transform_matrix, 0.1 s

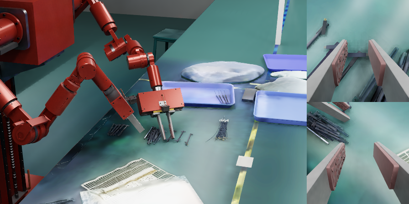R 473 -202 97, 46 32 -83, 57 -82 0, 36. L 552 -103 22, 38 -52 -77, -81 -59 0, 27. Camera 970 -1670 831, -27 88 -39, 96 29 0
right matrix: 0.681 0.571 0.459 0.473 0.473 -0.821 0.320 -0.202 0.559 -0.002 -0.829 0.097; gripper: 0.036
left matrix: 0.451 -0.809 0.378 0.552 -0.620 -0.588 -0.519 -0.103 0.642 0.000 -0.767 0.022; gripper: 0.027

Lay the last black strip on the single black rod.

right matrix: 0.680 0.572 0.459 0.473 0.474 -0.820 0.320 -0.202 0.560 0.000 -0.829 0.097; gripper: 0.034
left matrix: 0.457 -0.804 0.381 0.552 -0.616 -0.595 -0.517 -0.103 0.642 0.002 -0.767 0.022; gripper: 0.042
